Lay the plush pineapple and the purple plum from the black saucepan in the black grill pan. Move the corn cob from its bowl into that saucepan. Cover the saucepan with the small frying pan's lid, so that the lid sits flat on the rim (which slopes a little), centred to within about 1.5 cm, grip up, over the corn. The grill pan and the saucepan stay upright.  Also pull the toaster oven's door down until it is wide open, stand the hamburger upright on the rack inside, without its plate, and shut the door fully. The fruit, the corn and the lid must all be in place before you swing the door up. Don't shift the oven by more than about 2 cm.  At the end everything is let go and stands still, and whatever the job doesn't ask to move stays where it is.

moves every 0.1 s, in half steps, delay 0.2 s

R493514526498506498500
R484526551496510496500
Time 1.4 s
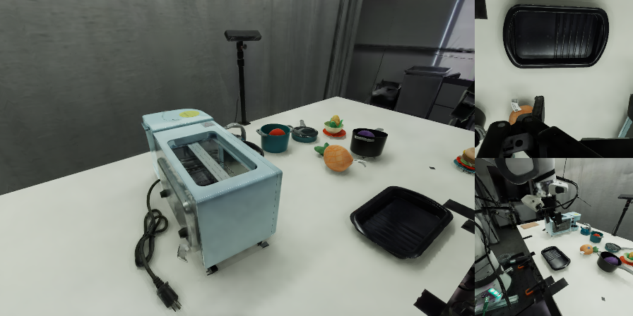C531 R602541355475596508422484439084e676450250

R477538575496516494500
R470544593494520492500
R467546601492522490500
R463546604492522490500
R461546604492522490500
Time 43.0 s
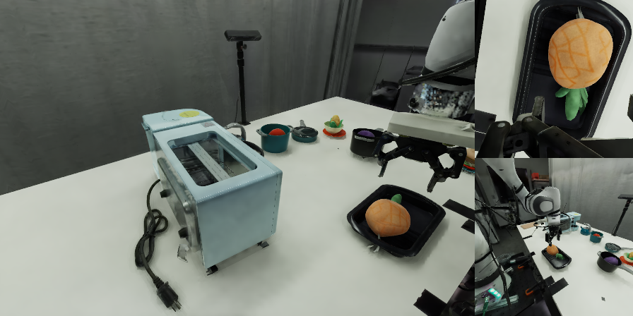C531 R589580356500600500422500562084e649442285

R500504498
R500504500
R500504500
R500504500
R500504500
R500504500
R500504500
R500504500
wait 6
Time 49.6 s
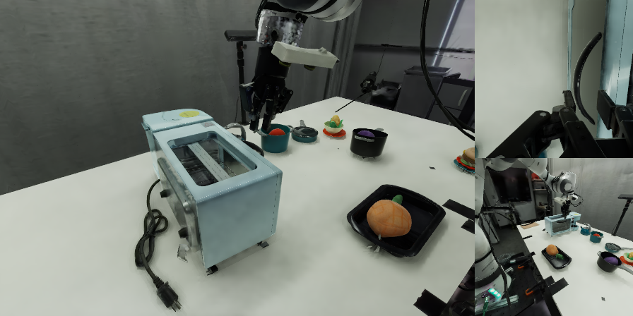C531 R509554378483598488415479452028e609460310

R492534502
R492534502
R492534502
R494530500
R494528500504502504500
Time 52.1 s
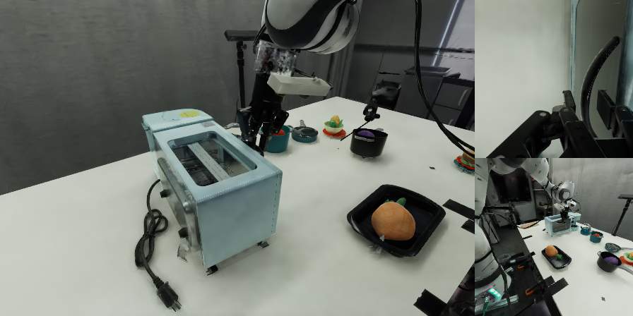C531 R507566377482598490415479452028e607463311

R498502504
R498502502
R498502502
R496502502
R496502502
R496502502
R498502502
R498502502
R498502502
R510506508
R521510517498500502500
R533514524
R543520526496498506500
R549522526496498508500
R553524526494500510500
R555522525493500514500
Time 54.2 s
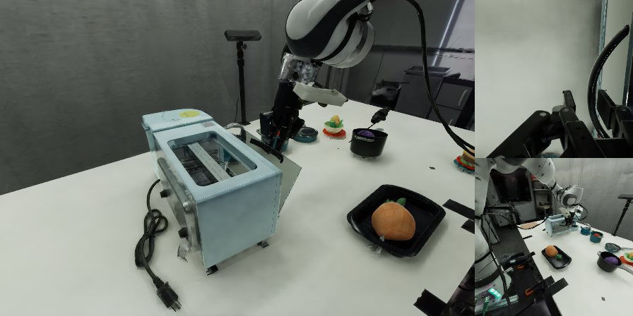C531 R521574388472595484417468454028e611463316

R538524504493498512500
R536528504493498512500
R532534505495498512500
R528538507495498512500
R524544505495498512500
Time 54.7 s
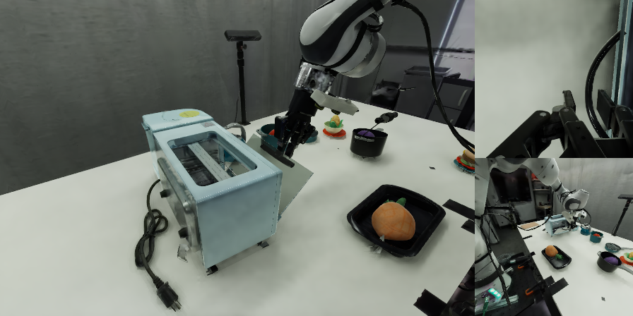C531 R528579391466592480420461456028e614463320

R522546505496498510500
R518548505496498510500
R516548505496498510500
R512548503496498510500
R510548502496498510500
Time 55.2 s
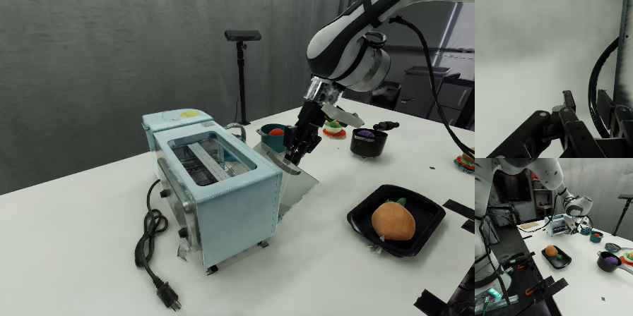C531 R534588393462590478422456456028e615466324

R506548500496500510500
R504548500496500510500
R508538504496500508500
R518528511498498506500
R521502517500502502500
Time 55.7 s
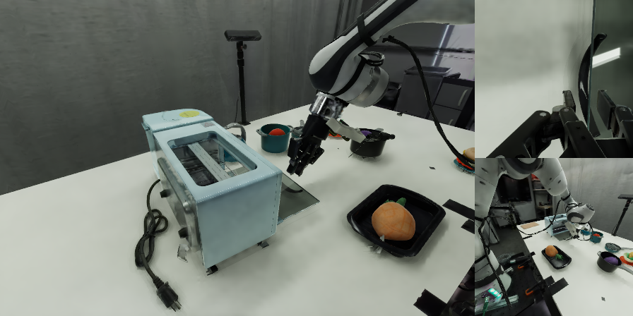C531 R537598394458588476423452458028e615470328

R521480519502504498500
R515436517506512490500
R515400513511518480500
R516380505511520476500
R514376495511522474500
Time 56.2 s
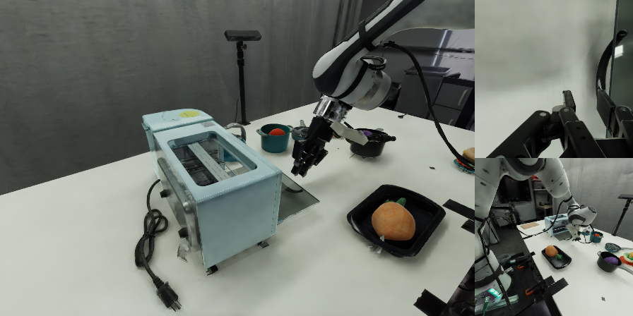C531 R541597399460589479421455460028e616469328

R517412483507516480500
R521450479503512486500
R523480479498506490500
R523496483496504492500
R519498487498504494500
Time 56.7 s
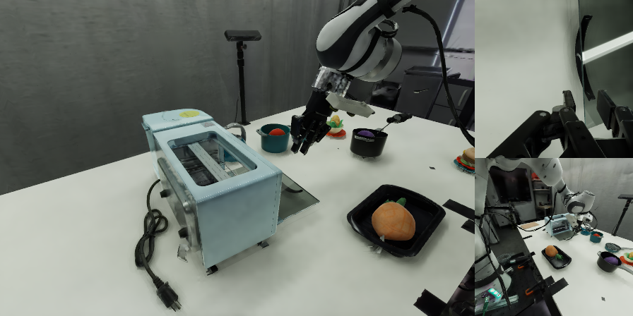C531 R541581400466593488414464464028e617462320

R515496487498504494500
R511492486
R506490490
R502490492
R500494494
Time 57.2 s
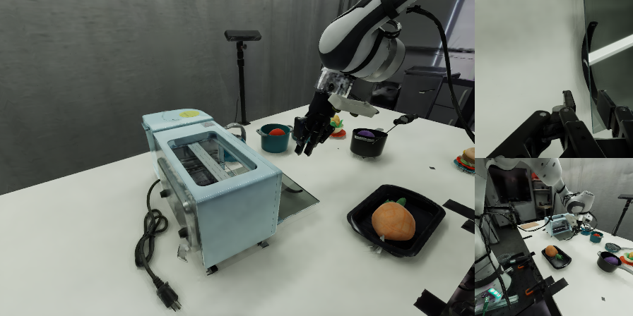C531 R543582399468594488412466466028e618461320

R498498496
hold
R498504500
R498504500
R498502502
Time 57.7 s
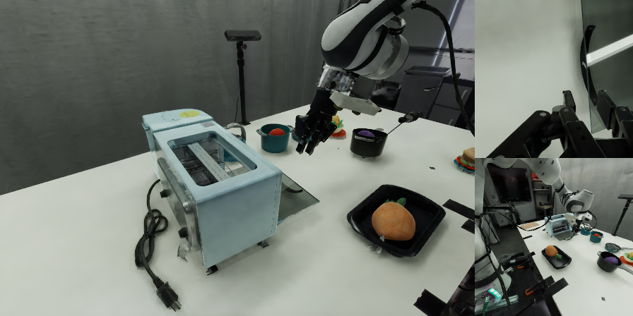C531 R543581398469594488412466466028e619460319

R498502502
R498502504
R498502504
R498502504
R498502504
R498502504
R498502504
R498502504
R498502504
R498502504
R523498519500504498500
R548496534500510494500
R572492547500514490500
R586488554501518488500
R586484550499518488500
R584482546499518488510
R584478542498518490510
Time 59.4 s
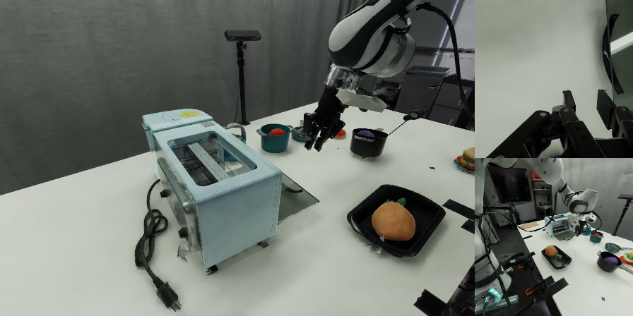C531 R555581406472596491408471473028e621460320

R582478540498518490507
R584476540499518488505
R584474540499518488505
R582474538499516488505
R582474538498518490505
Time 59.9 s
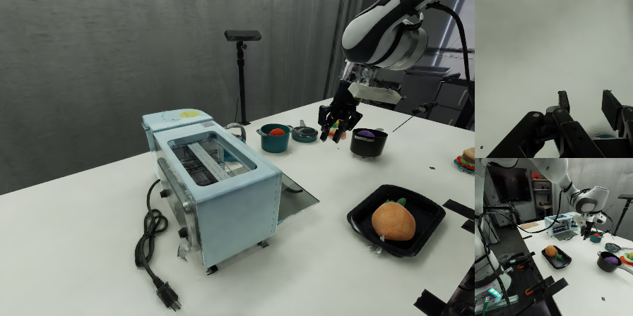C531 R570579416478597495404478483043e624460322

R584474540498518490505
R582476540498518490500
R582476542499518488505
R582478542499518488505
R580480544499518488500
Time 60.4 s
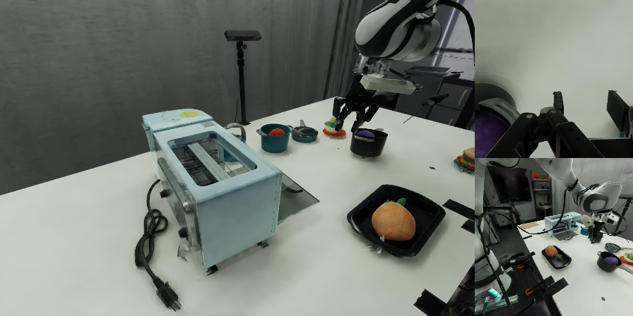C531 R586577425484599498401484494049e626460323

R580484546499518488505
R580488550497518488505
R578490552497518488500
R576490551499516488504
R570492549499516488500
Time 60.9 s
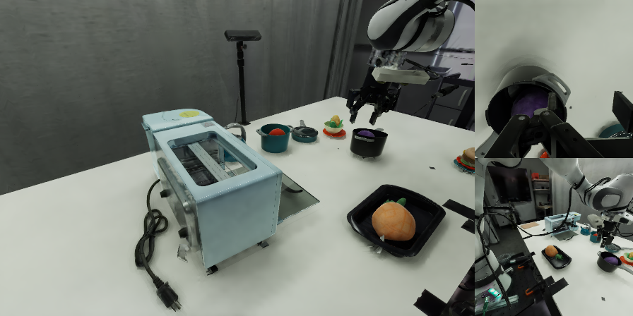C531 R602573433490600499401491506059e629460325

R560492543499514488500
R548492536498512490500
R535494528498508492500
R527494521498506494500
R523494519498506494500
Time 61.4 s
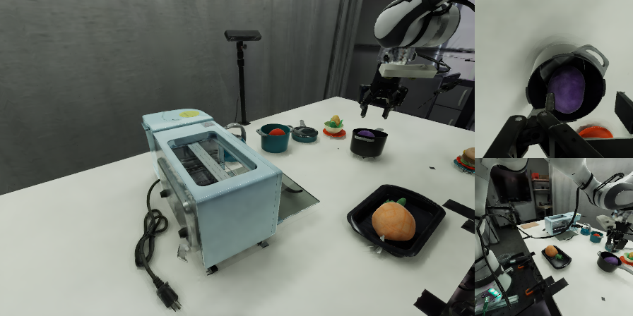C531 R614572441496600501401496514063e629463329

R521494517498506494500
R519494515498504496500
R519494513498504496500
R519496513496504496500
R519494513496504496500
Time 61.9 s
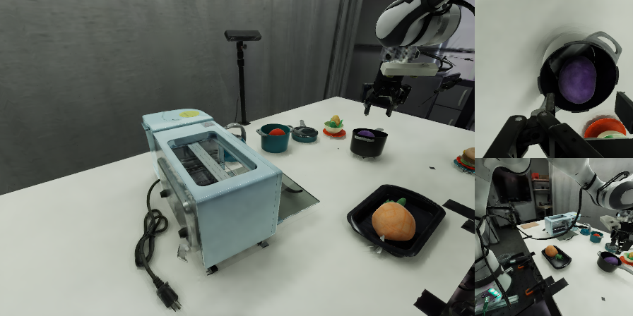C531 R617572443498600501402498517063e630464330

R516496511
R510496508
R504496504
R502496502
R500496502
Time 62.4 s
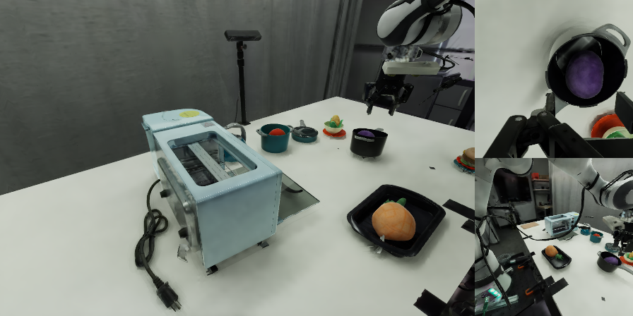C531 R620572445499600500402499519063e630465332

R500496502
R500496502
hold
hold
hold
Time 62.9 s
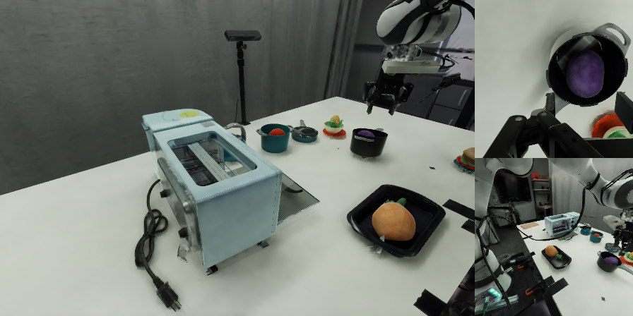C531 R620571445499600499402499519063e630466332

hold
hold
hold
hold
hold
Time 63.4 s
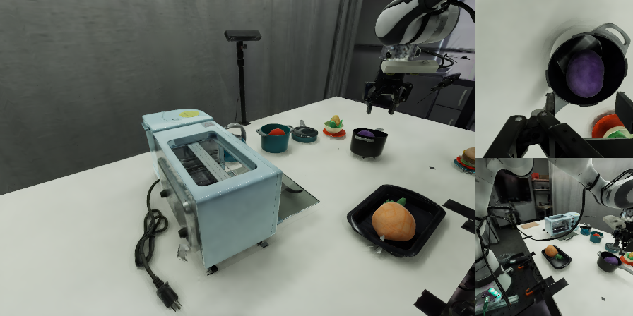C531 R620571445500600499402500519063e629467333

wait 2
R490526500
R478554503
R472578505
R466594508
R471592513506502502500
R477584515506502504500
R485566513506502504500
R487552513506502506500
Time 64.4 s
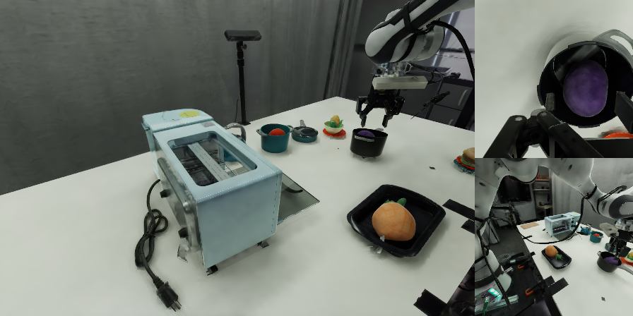C531 R617586444502600497402503518063e626471336

R489542514506502506500
R487538513506502506500
R489538514506502506500
R489538514506502506500
R489530514506502508500
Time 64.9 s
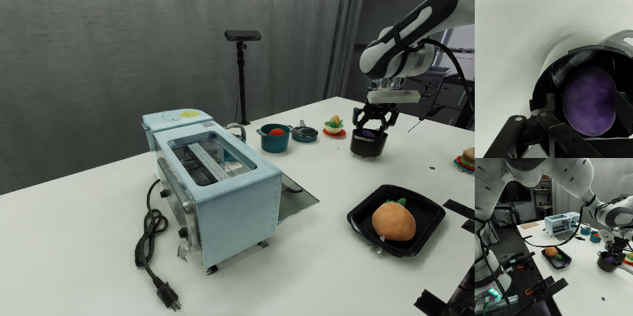C531 R617594444503600497402504519063e624475339

R491520514506502508500
R493514514506502506500
R493510514506500506500
R493508512506500506500
R493508512506500506500
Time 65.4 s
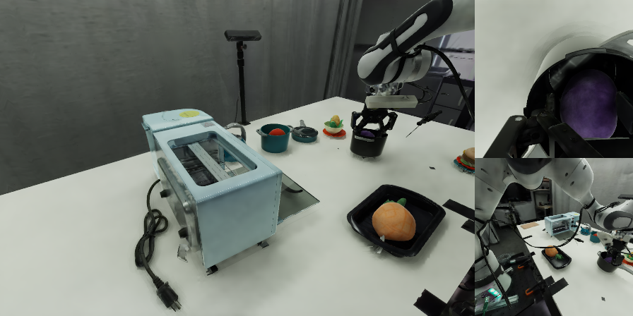C531 R616597444503600497402503519063e624477339

R496508510504500506460
R498506506502500504460
R500502502502498502460
R500502500500498502460
R500502498500498502460
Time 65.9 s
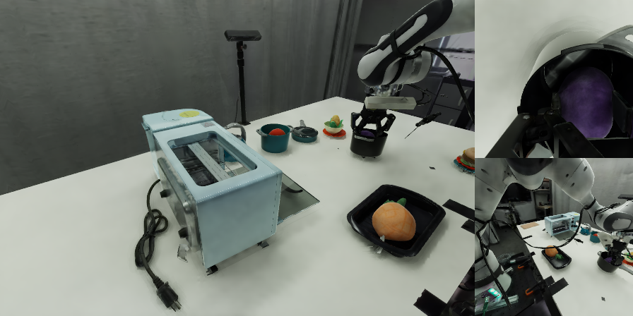C531 R615598446501600500402501521052e624477340

R500502498500498500460
hold
hold
hold
hold
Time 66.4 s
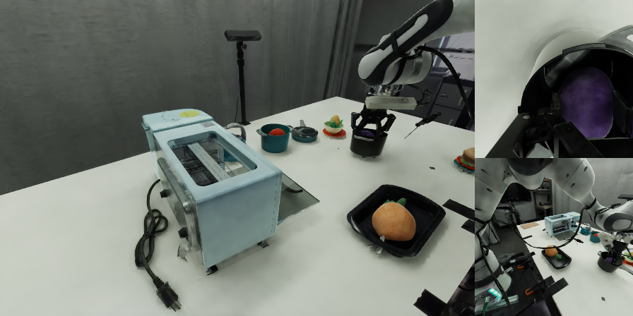C531 R615598446500600500402500520052e625477340

R500492496
R500482496
R500470492
R503456488
R503438486
R505424482
R507404480
R509390474
R509382470494500498490
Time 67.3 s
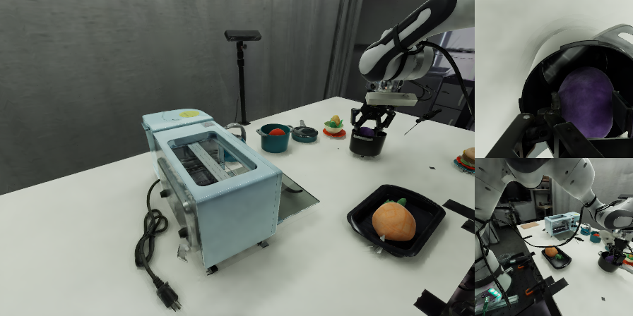C531 R614592448499600502402498519052e626474338

R509378468494502498490
R508378458494514496490
R506378448492526496490
R505390442492534496490
R503402438492536496490
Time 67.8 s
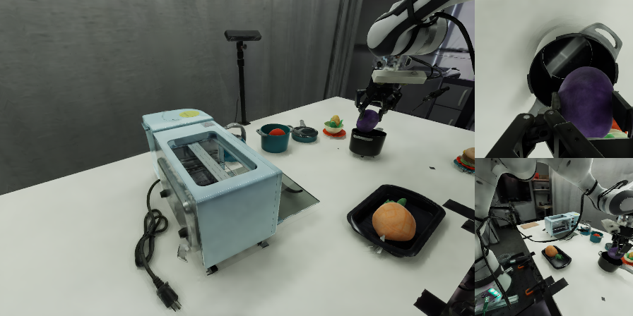C531 R614574447498600503402497522052e628467333

R506432446494526496490
R512458455494518496490
R514476461494512496490
R516484467492510494490
R515484471494508494490
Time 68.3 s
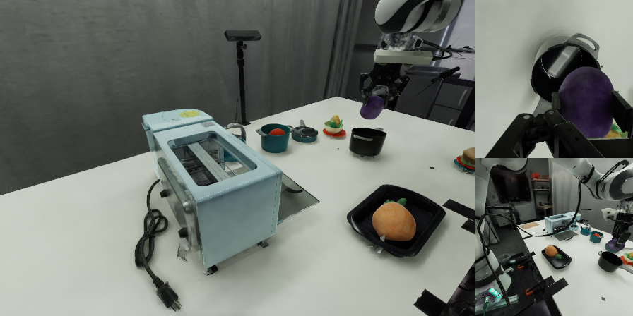C531 R613564443497600502406497533052e629462327

R513480473494508494490
R509480476496506496490
R505482482
R502490490
R502498496
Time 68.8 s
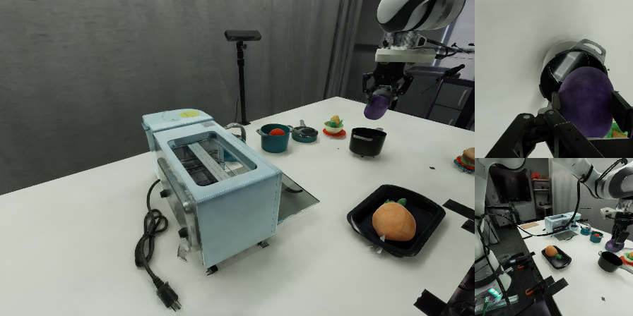C531 R614562440500600500407500536052e629461326

hold
R500506502
R500504504
R498502506
R498502506
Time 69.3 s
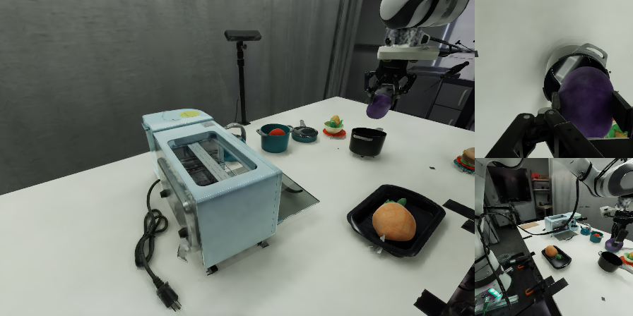C531 R615561438500600500407500536052e629459324

R498502506
R500502506
R500502506
R500502506
R500502506
R500502506
R500502506
R500502506
R500502506
R500502506
R497500478
R494500448
R493500442
R492498416500504502490
R493492398500506502490
R495492382500508504490
R497490398500506504490
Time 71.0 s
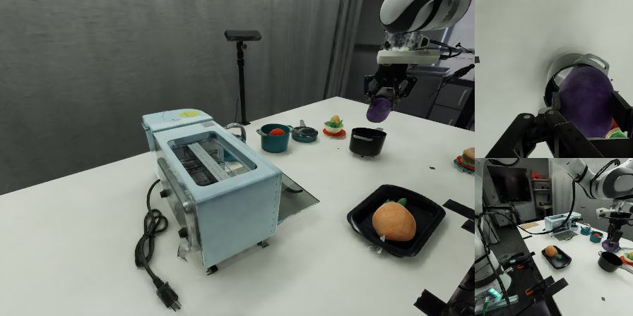C531 R613563432502600500407502536052e630457320

R497494392502510504490
R497498390502516504490
R495504380502522504490
R495502398500518506490
R495504396502522506490
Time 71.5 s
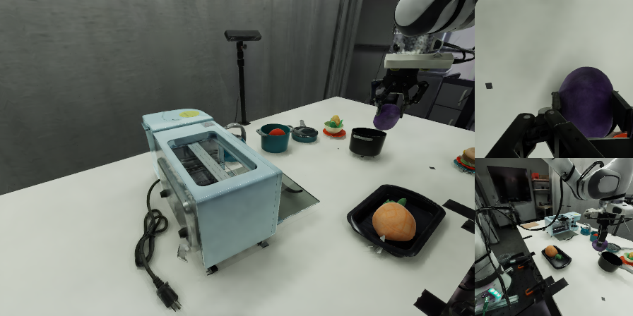C531 R612564418503600500409502542051e635450311

R497508394502528506490
R495514384502534504490
R496508404502526504490
R492508402502528506490
R493508398502530506490
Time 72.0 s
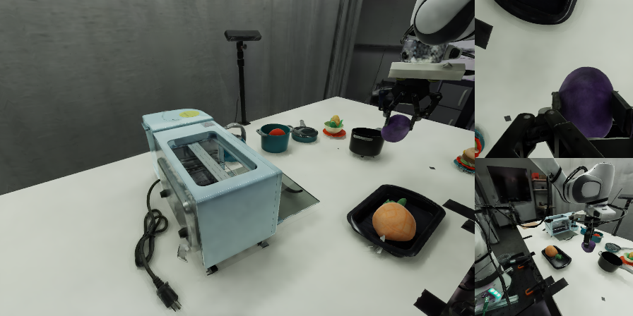C531 R611567403503600499417503555051e640446302

R491512387502536506490
R489514379502538504490
R488516375502538504490
R488514375502538506490
R490518377502538506490
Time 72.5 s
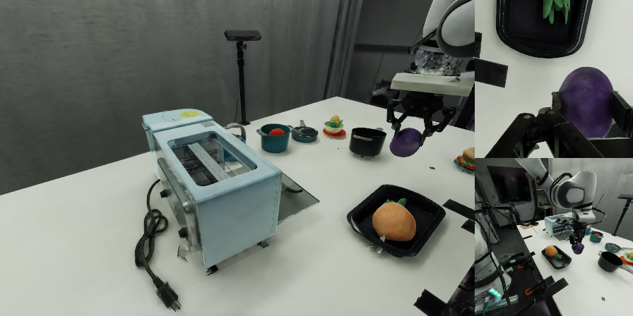C531 R610571387503600499430503571051e646443294

R491520379504538506490
R493524382504538506490
R496542402504532504490
R502558422502524504490
R505564444502518504490
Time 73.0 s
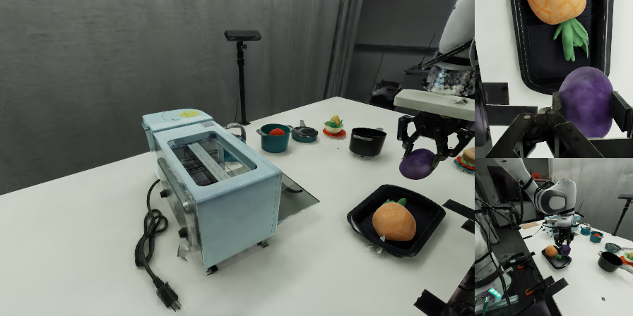C531 R607577369502600499447502585051e651442287

R508566464502512502490
R505562478500510502490
R505556486500508502490
R502550490500506502490
R500542492
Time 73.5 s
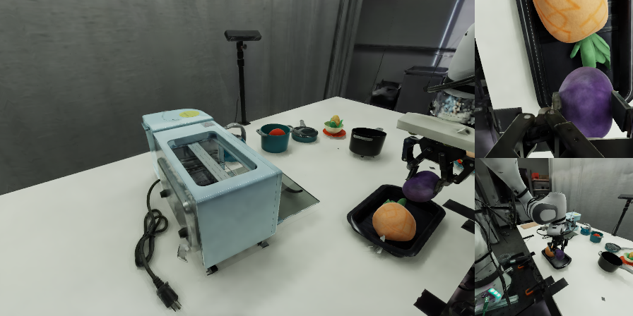C531 R608588363501600500452500588051e650442288

R498530490
R498524490
R499526488
R499532486
R501538486
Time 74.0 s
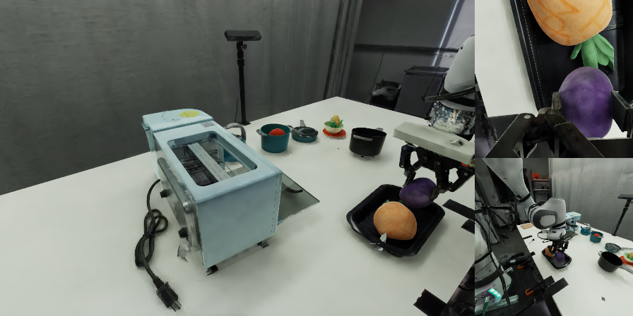C531 R608592364500600502454499589051e646443292

R501542484
R501540482
R503536480
R501530478494498498523
R499524480494498500523
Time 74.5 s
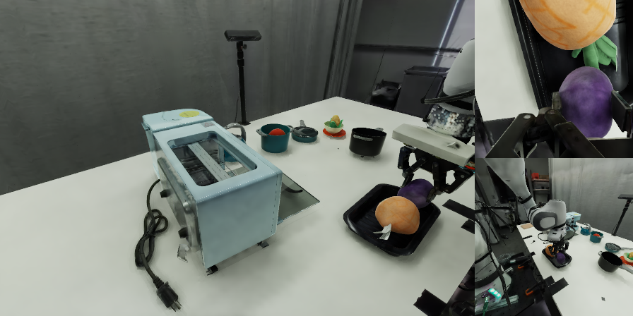C531 R608594365500600502455498589051e644443294

R499522478494498500523
R499520480494498500517
R499510488498498500509
hold
R500494500
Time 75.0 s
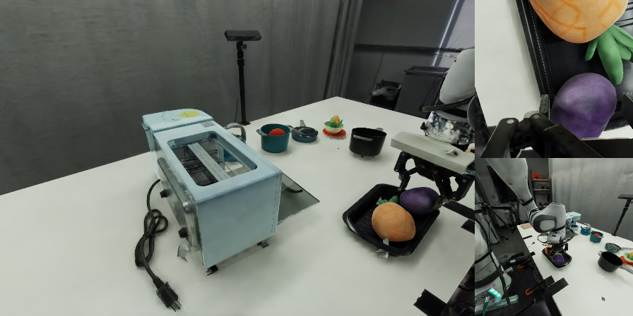C531 R608598362501600499454501589074e642444296

R500492502
R500492500
R502492500
R502492498
R502492498
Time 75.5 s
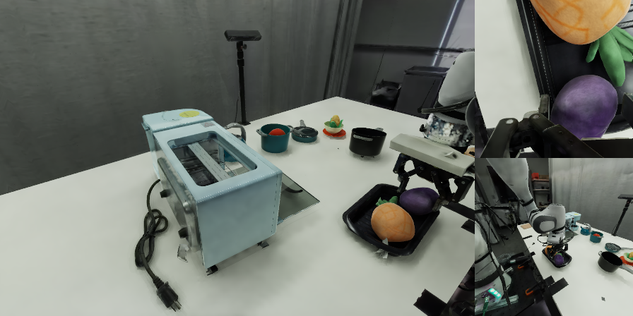C531 R607598362501600500453500589074e641444296

R502494498
R502494498
R504496498
R504498500
R504500500
R504502500
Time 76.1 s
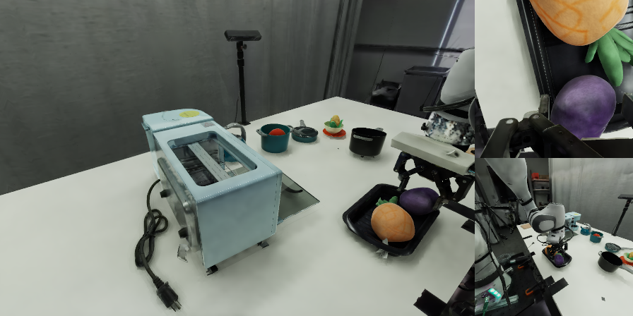C531 R607597362500600500454500589074e642444295

R504502500
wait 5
R500472502
R500440502
R501406522
R500378542
R499386566500506502500
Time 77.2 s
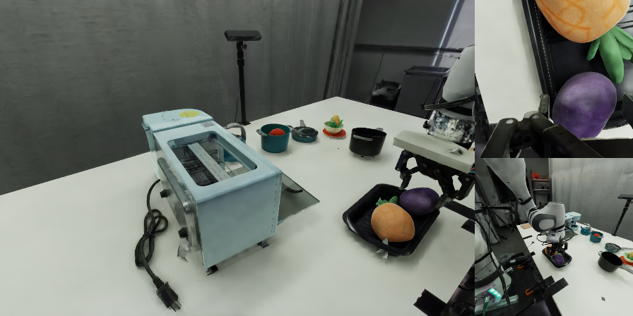C531 R608593362501600500452501587074e645443293

R500404578500506500500
R502428584
R502450590498504500500
R500464596498506500500
R497474600496508502500
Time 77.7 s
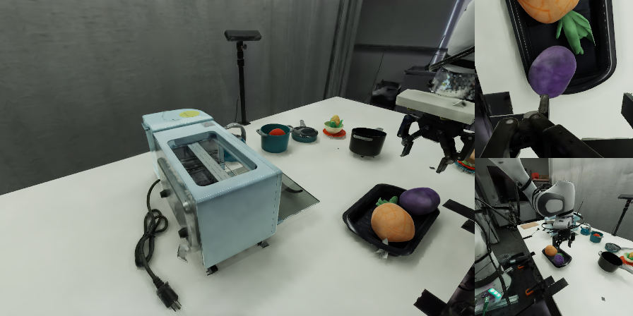C531 R609575375498600501454498589074e652442287

R493486606496512504500
R491496610496516508500
R491504612496518508500
R491512614494522510500
R489516616493524512500
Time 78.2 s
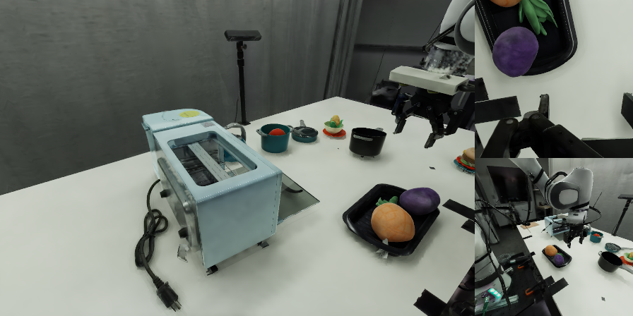C531 R610569392493600503462495592074e648443293

R489520616495526514500
R489522618495526514500
R487524616495526514500
R487524616495526514500
R485524617495526516500
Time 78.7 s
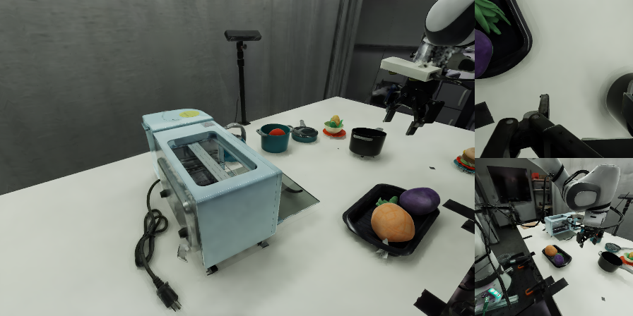C531 R611569410484599504478492597074e641447305

R483526617495528516500
R483526617495526516500
R481528617495526516500
R479528617495526518500
R477530617495526518500
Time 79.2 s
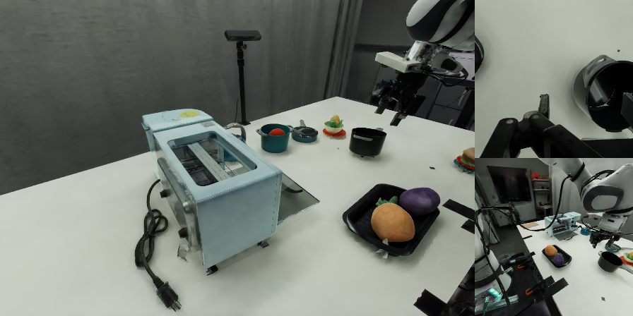C531 R613569429475596508497491600074e636453317

R477530617495528520500
R475530617495528520500
R475532617493530520500
R473532617493530520500
R473532619493532520500
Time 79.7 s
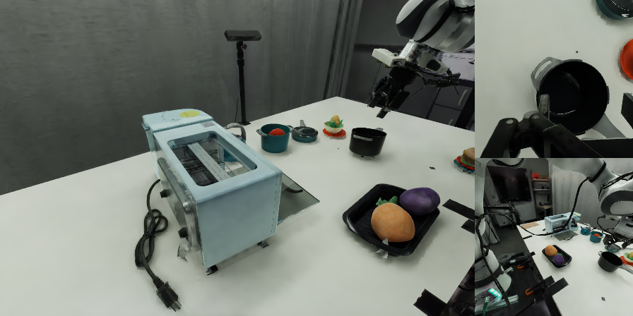C531 R614570447466593513514491599074e634462329

R471534617493532520500
R471534615493532522500
R471534609493530520500
R472534597493526520500
R470532583493522518500
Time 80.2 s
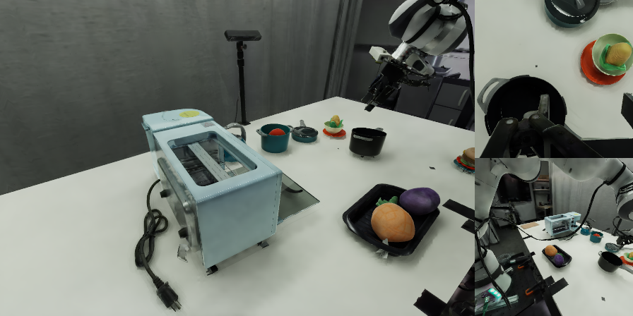C531 R615571466460589520531493595074e634472339

R467530563493518514500
R468530553493516514500
R466528545493514512500
R468526539493512512500
R470526535493510512500
